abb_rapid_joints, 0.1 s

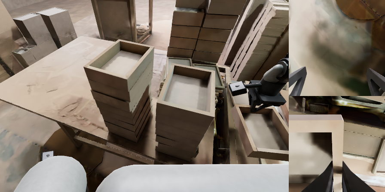R joints -67 84 -75 -120 1 34 -65, 390 -337 127, -3 -5 -100, 99 -15 -2, 10. L joints 45 15 34 -128 -2 67 -1, 219 470 -151, 15 50 -85, 37 -83 -43, 89. Torso joints 581. Base. Camera 63 61 531, 70 0 -72, 0 -100 0
T_ROB_R: MoveAbsJ [-66.9,83.9,-74.6,-119.6,1.5,34.3,-65.0], vmax, fine, tool0;
T_ROB_R: g_MoveTo 10.0;
T_ROB_L: MoveAbsJ [44.5,15.1,33.5,-128.4,-2.0,67.1,-1.3], vmax, fine, tool0;
T_ROB_L: g_MoveTo 89.2;
Set_torso [581.3];
Set_base [0.0,0.0,0.0];

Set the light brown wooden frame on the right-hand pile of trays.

T_ROB_R: MoveAbsJ [-72.4,84.7,-72.1,-122.2,3.9,38.3,-70.9], vmax, fine, tool0;
T_ROB_R: g_MoveTo 0.0;
